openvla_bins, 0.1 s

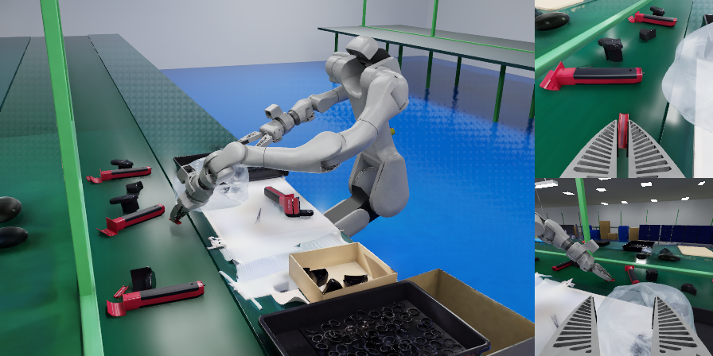R -87 -116 2111, -73 50 -47, -64 -26 72, 96. L -316 136 1886, -51 51 69, 69 -24 68, 14. Camera 803, 0 -94 -34

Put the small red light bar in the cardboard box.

128 128 128 128 128 128 208 128 126 126 128 128 128 20
